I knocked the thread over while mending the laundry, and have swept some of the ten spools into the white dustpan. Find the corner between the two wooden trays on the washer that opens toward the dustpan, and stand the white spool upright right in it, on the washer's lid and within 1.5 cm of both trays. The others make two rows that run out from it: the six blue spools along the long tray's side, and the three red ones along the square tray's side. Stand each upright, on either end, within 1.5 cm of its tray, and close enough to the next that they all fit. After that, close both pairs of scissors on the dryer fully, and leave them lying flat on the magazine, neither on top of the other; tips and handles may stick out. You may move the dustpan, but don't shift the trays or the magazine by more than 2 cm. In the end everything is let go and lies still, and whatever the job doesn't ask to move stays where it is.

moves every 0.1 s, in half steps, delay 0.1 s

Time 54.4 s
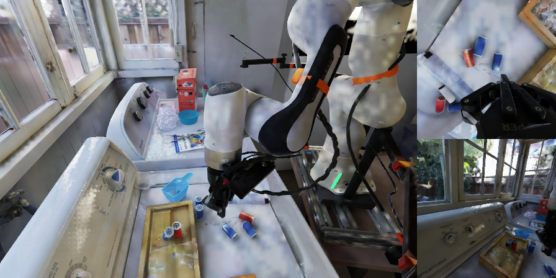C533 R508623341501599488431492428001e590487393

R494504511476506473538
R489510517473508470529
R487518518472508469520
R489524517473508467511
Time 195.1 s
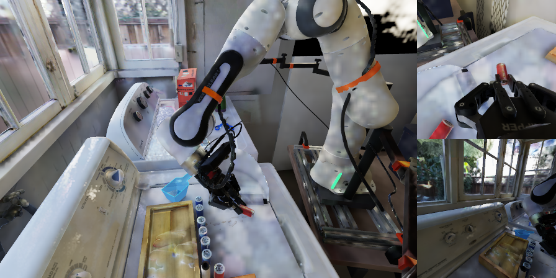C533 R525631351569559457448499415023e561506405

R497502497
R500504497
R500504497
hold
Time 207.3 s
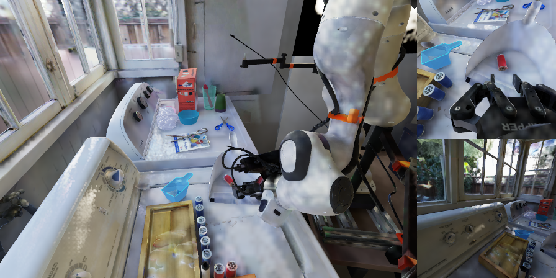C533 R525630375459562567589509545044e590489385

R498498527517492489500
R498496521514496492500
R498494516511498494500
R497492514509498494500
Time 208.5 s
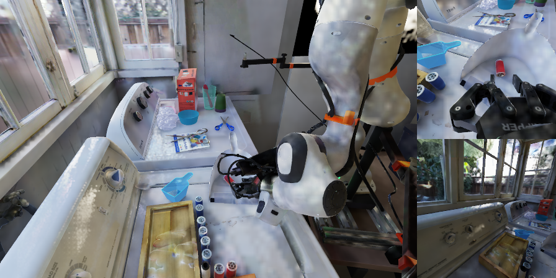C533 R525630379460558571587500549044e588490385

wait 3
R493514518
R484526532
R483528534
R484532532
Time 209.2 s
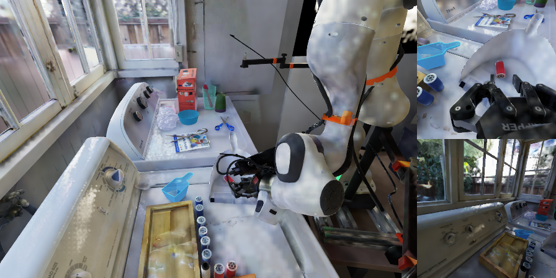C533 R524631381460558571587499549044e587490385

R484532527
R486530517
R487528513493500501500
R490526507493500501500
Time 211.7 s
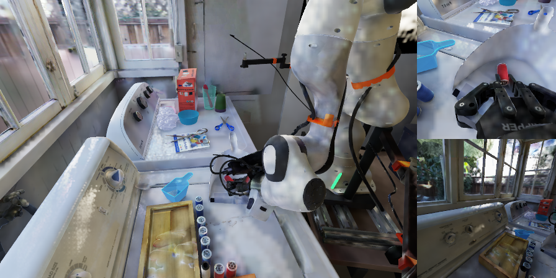C533 R520636387460559570587500549023e582492386

R504460493
R503472497
R503482500
R501490501
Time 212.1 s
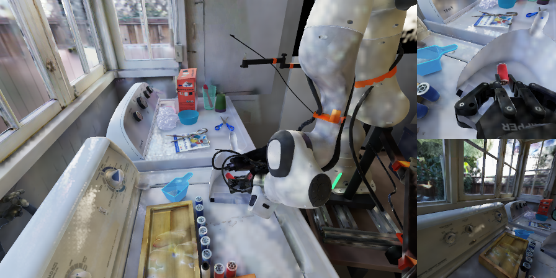C533 R521632385460559570587501549023e586490387

R500494500
hold
hold
hold
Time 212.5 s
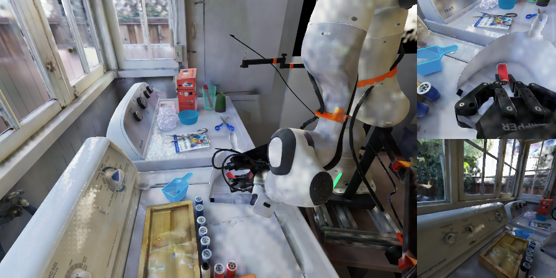C533 R521631385460559570587500550023e588489387

hold
hold
hold
hold
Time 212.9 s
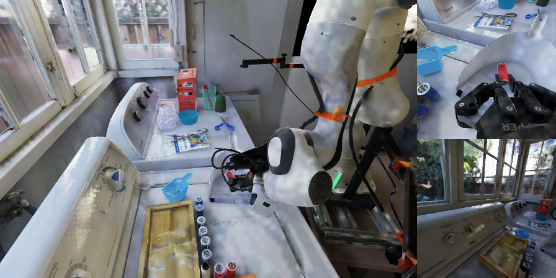C533 R521631385460559570587500549023e588489387

hold
R500488492491508511490
R503476483481516521490
R505468470471522531490
R507464459466524536490
R510466453461526538490
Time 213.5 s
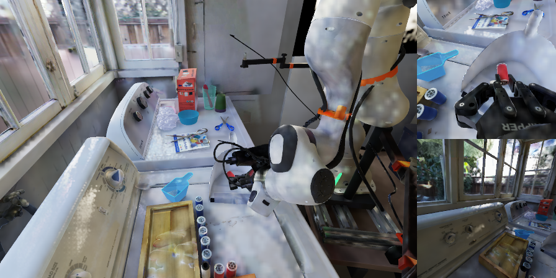C533 R521629383460561569590510543023e590488388

R516470451460528539490
R516474448459528538490
R517476444460528536490
R518480441460528536490
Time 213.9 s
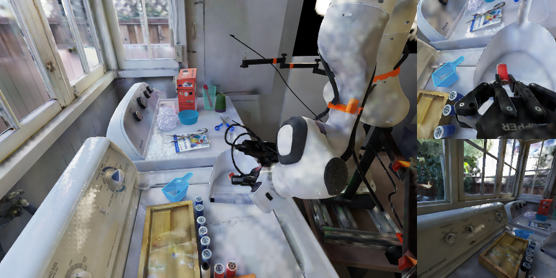C533 R522624376458565563591533526023e597486389

R518482438459530535490
R516484437459530535490
R516486437457532534490
R515486435459532532490
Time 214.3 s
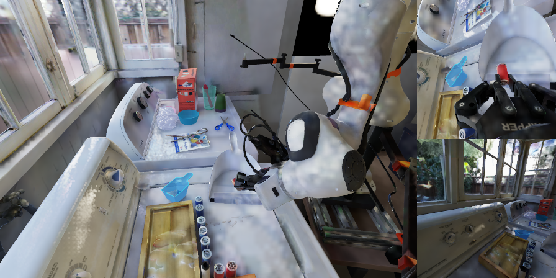C533 R524621367456569557586551505023e602484389

R513488434457532531490
R511488431457532531490
R508490428457534531490
R508492428457534528490
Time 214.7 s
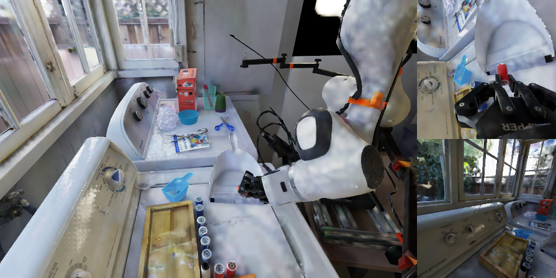C533 R526620358454573551577562482023e605484389

R506494427457534528490
R506496427456534526490
R506496427456534526490
R506498427456536524490
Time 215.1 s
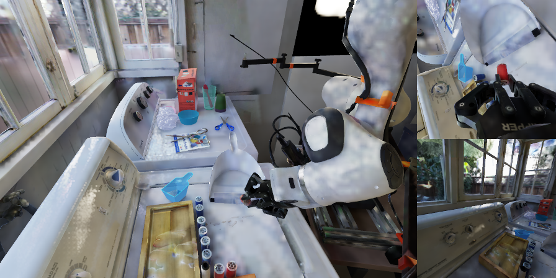C533 R527618349451575544563565458023e606484388

R506500427456536524490
R504502426456536521490
R504506426455536519490
R504512426456536518490
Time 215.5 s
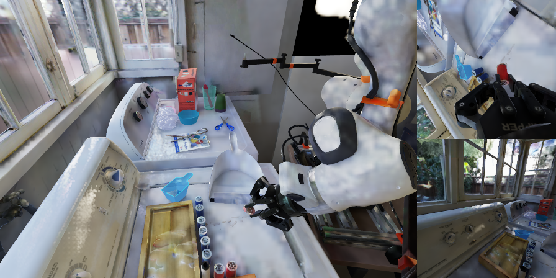C533 R527617340449578537545561435023e607484388

R502516425456536518490
R501520426455536517490
R498520426455536517490
R495522429456536515490
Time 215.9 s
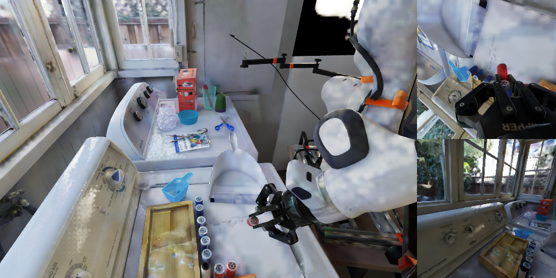C533 R528617331447580530526549417023e605484387

R494524431456536515490
R492526432455534514490
R491530433455534514490
R488534439455534511490
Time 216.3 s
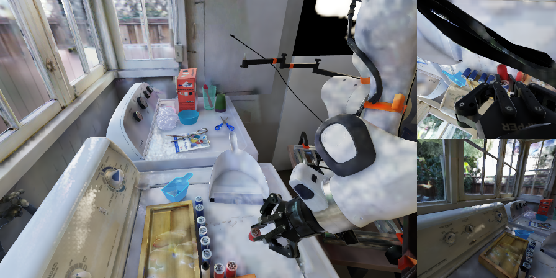C533 R527618323446581523507531405023e602485385

R486536443453536509490
R483540452457534508490
R479542462459532507490
R478542472470522504490
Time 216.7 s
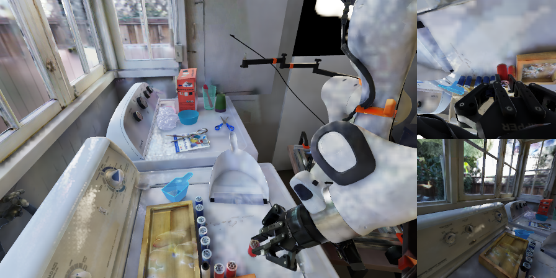C533 R526620317444581516488511401023e598486384

R479542479482512501490
R482538481489506500490
R487532481492502500490
R487530481493500499490
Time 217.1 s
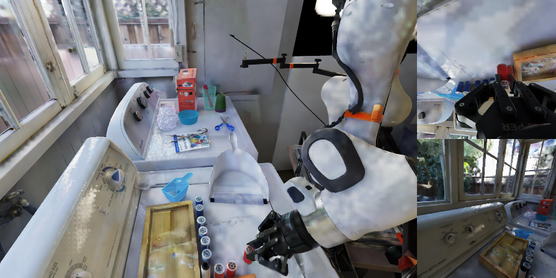C533 R523624316443581514481503402023e594488382

R486528483493500499490
R486528483493500499490
R487528484
R489528486
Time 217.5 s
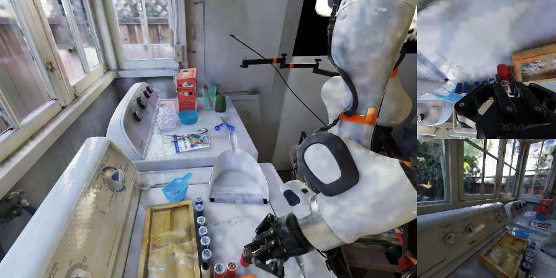C533 R522626315444581513481502402023e591489382

R492524486
R494522486
R496518487
R497518489
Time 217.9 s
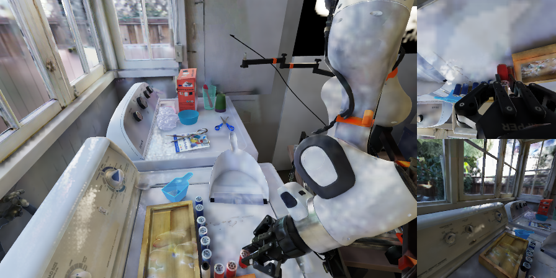C533 R521627315444582513481502402023e590490381

R497518489
R497518489
R499516490
R500512492
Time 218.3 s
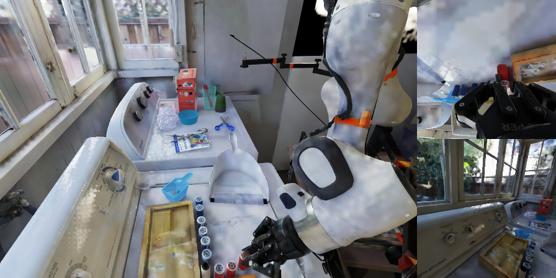C533 R520628314444582512481501402023e589490381

R500506494
hold
hold
R500496500
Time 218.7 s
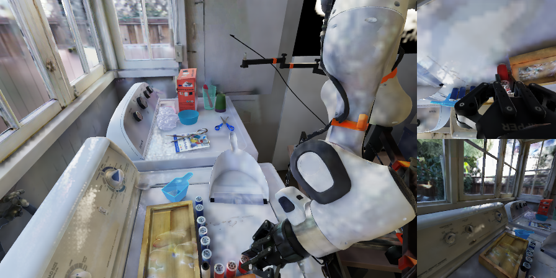C533 R520629313444582511481500402023e588491380

R501496501
R500496503
R500496503
R500496503
R500496503
R500496503
R500496503
R501502501
R500510500
R500510500
R501510501
R503510500501500499514
R503510500
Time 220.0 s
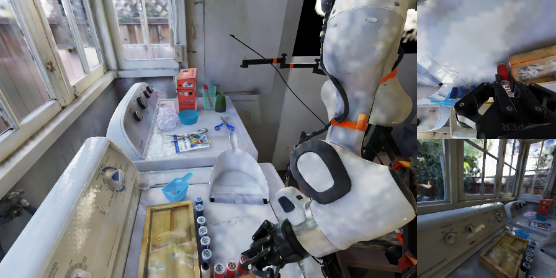C533 R520629313444582511481500402023e588491380

R503510500
R503510500501500499496
R503510500501500499489
R501508499500500500490
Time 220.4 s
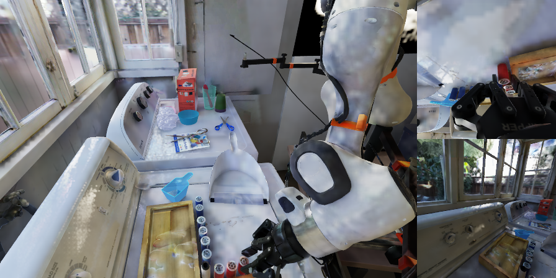C533 R520630313444582511481500402031e587491380

R500504500
hold
hold
hold
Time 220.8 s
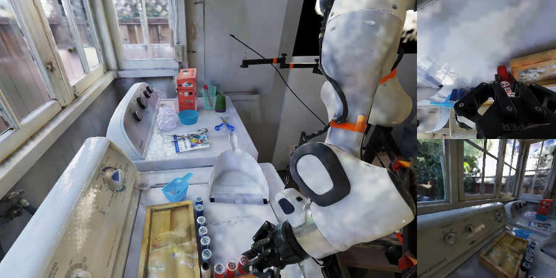C533 R521631313444582511481500402026e587492380

hold
hold
hold
hold
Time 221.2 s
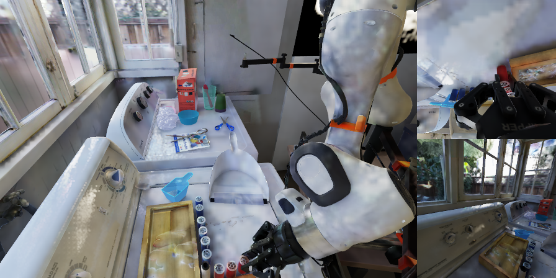C533 R521631313444582511481500402026e587492380

R501496499
R503492500
R506484500
R508478500
R514464500
R520450500
R520432514503498492500
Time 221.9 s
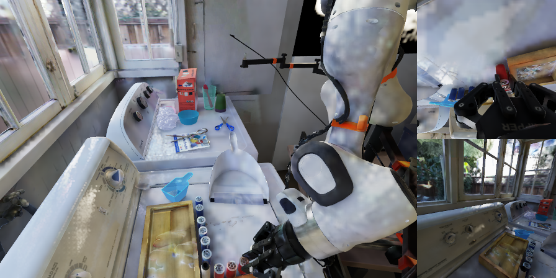C533 R521629312444582510481499402026e588491380

R518416533506492483500
R507414558504490479500
R494416576503488477500
R485426590502488479540
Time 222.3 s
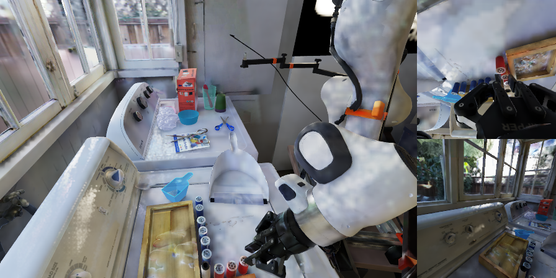C533 R521620313450586510482502402026e596487384

R482436593502488482540
R482444593502488482540
R482448590500486483540
R481450589499486482540
